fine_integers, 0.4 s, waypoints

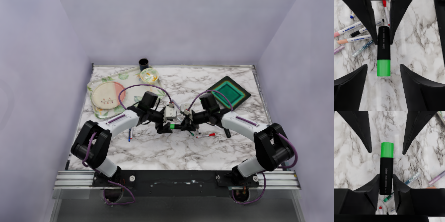R 245 -36 104, -1 86 -52, 100 0 -1, 26. L 248 22 111, -4 -86 -51, -100 4 1, 65. Camera -160 54 966, 50 -1 -87, 0 -100 1
24495,-3642,10438,-16012,-15845,-8893,2607,24774,2162,11096,15584,-16068,8756,6466

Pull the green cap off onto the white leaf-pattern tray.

24477,-3615,10430,-16019,-15839,-8873,0,24832,2148,10970,15604,-16058,8768,6034
